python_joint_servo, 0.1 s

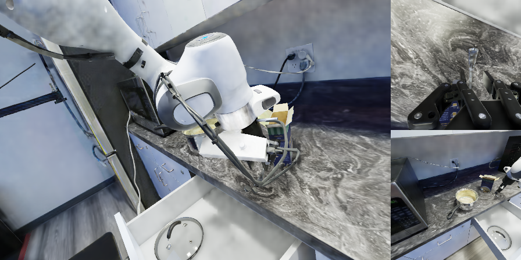R joints -14 16 5 -131 20 162 -48, 589 -80 45, 26 9 -96, -33 94 0, 35. Camera 270 -377 356, 46 81 -36, 77 -57 -30
arm.servo_j([-0.236, 0.281, 0.092, -2.288, 0.350, 2.825, -0.830])
arm.gripper.move(0.035)

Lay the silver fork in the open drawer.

arm.servo_j([-0.235, 0.281, 0.092, -2.286, 0.349, 2.813, -0.829])
